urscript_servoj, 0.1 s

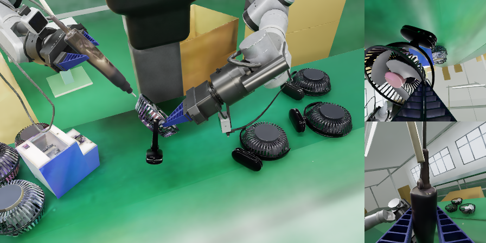R joints 37 -64 -6 -134 -36 -35 -53, 340 -234 403, 80 51 33, 60 -72 -35, 37. L joints -62 26 -40 -61 106 69 -4, 407 -106 196, -15 -81 -56, 94 -29 16, 4. Camera 933 -214 700, -70 20 -68, 33 94 -6
servoj([0.6498, -1.1184, -0.0986, -2.3423, -0.6292, -0.6120, -0.9264]) # right
rq_move(164) # right
servoj([-1.0850, 0.4496, -0.6989, -1.0652, 1.8524, 1.2017, -0.0636]) # left
rq_move(246) # left

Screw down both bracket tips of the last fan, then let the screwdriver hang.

rq_move(255) # right
servoj([-1.0313, 0.4674, -0.6930, -1.0745, 1.8719, 1.1711, -0.1767]) # left
rq_move(255) # left
